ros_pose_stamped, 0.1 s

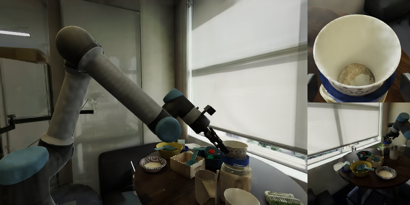R 652 -174 201, 54 -46 -70, -63 -77 2, 85. Camera 158 -558 417, 44 89 -6, 90 -44 -2
pose: {position: {x: 0.6518, y: -0.1736, z: 0.2010}, orientation: {x: 0.870, y: -0.308, z: 0.360, w: 0.136}}
gripper: {position: 0.0848}

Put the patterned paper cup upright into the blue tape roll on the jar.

pose: {position: {x: 0.6268, y: -0.1525, z: 0.2337}, orientation: {x: 0.869, y: -0.307, z: 0.363, w: 0.138}}
gripper: {position: 0.0850}
